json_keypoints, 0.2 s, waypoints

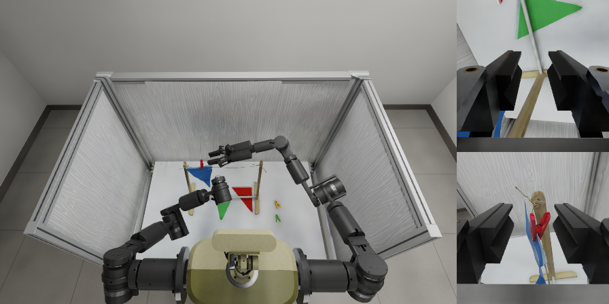R 529 132 515, -3 94 -35, 98 -3 -17, 37. L 450 116 306, 29 9 -95, -94 23 -26, 24. Camera -124 26 1543, 56 2 -83, 1 -100 -1
{"right": {"points": [532.9, 19.4, 557.4, 500.9, 132.5, 520.2, 557.1, 130.8, 510.4]}, "left": {"points": [415.1, 105.2, 420.4, 429.5, 121.2, 300.3, 470.7, 110.9, 311.9]}}

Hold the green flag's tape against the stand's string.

{"right": {"points": [532.9, 19.4, 557.4, 499.9, 132.6, 520.3, 558.1, 130.8, 510.2]}, "left": {"points": [433.9, 92.8, 366.5, 445.9, 102.4, 245.4, 488.4, 90.9, 257.2]}}
